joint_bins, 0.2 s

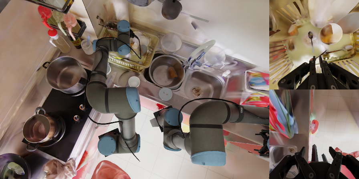R joints -205 -93 -100 -80 90 15, -331 -618 224, 0 4 -100, -76 65 3, 88. L joints -110 -121 -80 -66 96 39, 619 -109 123, 8 6 -100, -86 -50 -10, 18. Camera 27 32 1171, 24 -10 -97, -38 -92 0

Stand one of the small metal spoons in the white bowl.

128 128 128 128 128 128 255 130 120 132 132 127 125 52
